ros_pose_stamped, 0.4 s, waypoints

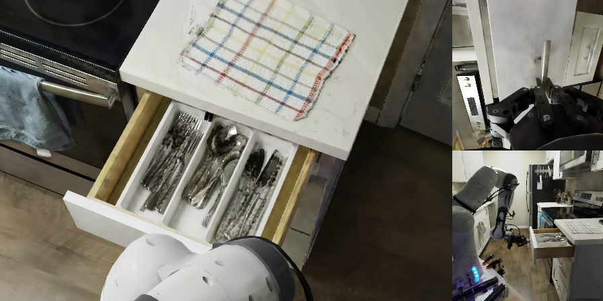R 515 33 -139, 68 -64 -35, -25 24 -94, 13. Camera 66 79 1190, 43 -16 -89, -35 -94 0
pose: {position: {x: 0.5147, y: 0.0334, z: -0.1386}, orientation: {x: -0.326, y: 0.753, z: -0.524, w: 0.226}}
gripper: {position: 0.0130}

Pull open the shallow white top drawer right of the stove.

pose: {position: {x: 0.5153, y: 0.0331, z: -0.1357}, orientation: {x: -0.326, y: 0.754, z: -0.524, w: 0.226}}
gripper: {position: 0.0002}
